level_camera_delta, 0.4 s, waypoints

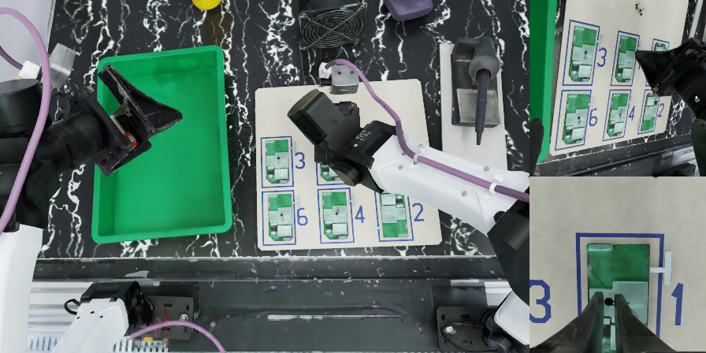R 53 797 312, -5 79 61, 100 4 4, 5. L -207 593 263, 44 61 66, 71 -68 16, 87. Camera 850, -8 95 30, 100 8 0

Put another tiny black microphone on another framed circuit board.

R502504498499500499496 L500500500500500500501
